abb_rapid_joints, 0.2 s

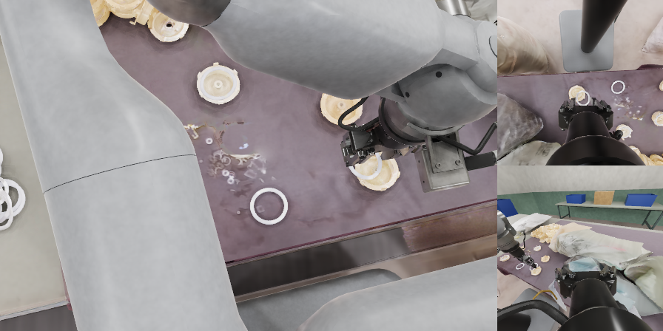R joints -131 51 109 124 49 -35 -53, 300 -428 234, 73 34 -59, 41 -91 -2, 88. L joints 135 88 -92 -111 -6 12 59, 295 -80 44, 9 1 -100, 4 100 1, 45. Camera 49 193 844, 32 -14 -94, -25 -97 6
T_ROB_R: MoveAbsJ [-130.9,51.0,108.6,123.5,49.4,-34.8,-52.8], vmax, fine, tool0;
T_ROB_R: g_MoveTo 87.8;
T_ROB_L: MoveAbsJ [135.1,88.1,-91.5,-111.0,-6.4,12.3,58.7], vmax, fine, tool0;
T_ROB_L: g_MoveTo 45.2;

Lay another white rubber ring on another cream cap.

T_ROB_L: MoveAbsJ [137.0,91.0,-94.0,-109.0,-7.8,15.6,60.5], vmax, fine, tool0;
T_ROB_L: g_MoveTo 44.5;
